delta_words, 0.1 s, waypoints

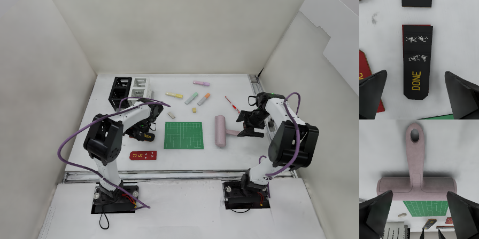R 324 761 413, -9 100 1, -12 0 -99, 83. L -208 794 409, -57 81 11, 22 2 98, 88. Camera 852, 0 85 52, 100 0 0

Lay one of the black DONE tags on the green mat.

R left 11 down 15 away 5 tipaway 1 tipleft 7 close 17 L left 5 down 9 away 1 cw 1 open 1
